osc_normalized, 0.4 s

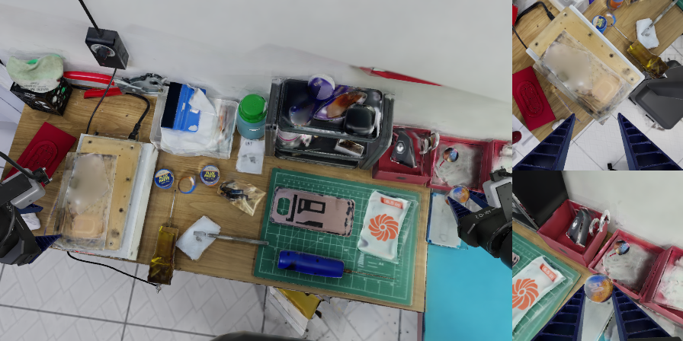R 415 -347 78, 64 38 -67, 52 -86 0, 34. L 256 370 172, 30 -30 -91, -71 -70 0, 57. Camera 168 9 961, 27 3 -96, 13 -99 0

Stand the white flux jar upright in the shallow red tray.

[0.140, 0.020, -0.013, 0.000, 0.000, 0.000, 0.48, 0.000, 0.000, 0.000, 0.000, 0.000, 0.000, -0.12]
